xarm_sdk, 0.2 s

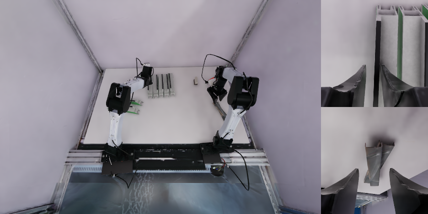R 325 -393 62, -7 -3 -100, 39 -92 0, 46. L 557 110 55, 77 1 -63, 1 -100 0, 19. Camera -145 29 852, 49 -1 -87, -7 -100 -3
right.set_servo_cartesian([325.3, -393.5, 61.9, -179.9, 4.4, 22.8])
right.set_gripper_position(420)
left.set_servo_cartesian([556.8, 110.0, 54.8, -179.8, -50.8, 0.3])
left.set_gripper_position(170)

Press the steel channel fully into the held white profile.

right.set_gripper_position(432)
left.set_servo_cartesian([551.4, 119.1, 119.1, -183.9, -55.8, 3.6])
left.set_gripper_position(178)
